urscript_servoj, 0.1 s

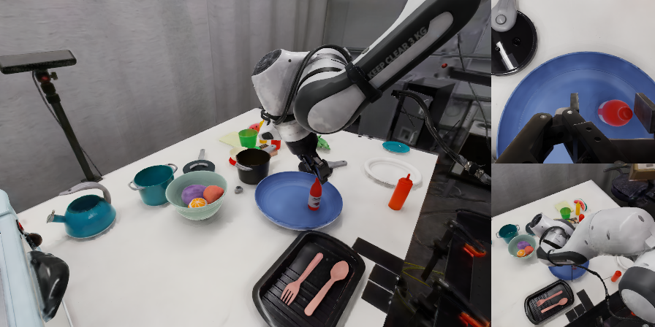R joints 9 23 4 -112 -25 114 -32, 531 30 112, -23 -42 -88, -87 50 -1, 59. Camera 317 569 496, 56 -63 -53, -76 -65 -2
servoj([0.1528, 0.4063, 0.0640, -1.9508, -0.4325, 1.9899, -0.5631])
rq_move(86)

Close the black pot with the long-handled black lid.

servoj([0.0274, 0.2916, 0.0430, -2.0166, -0.3738, 2.0693, -0.7410])
rq_move(88)
